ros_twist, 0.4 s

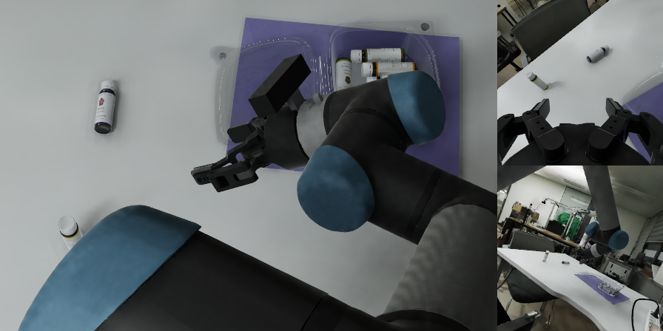R 648 10 113, 16 74 -65, 83 -46 -32, 84. Camera 150 -34 1007, 48 0 -88, 1 -100 0

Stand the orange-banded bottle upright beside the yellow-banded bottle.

twist: {linear: {x: 0.093, y: -0.172, z: 0.002}, angular: {x: -0.58, y: 0.52, z: -0.62}}
gripper: {position: 0.085}
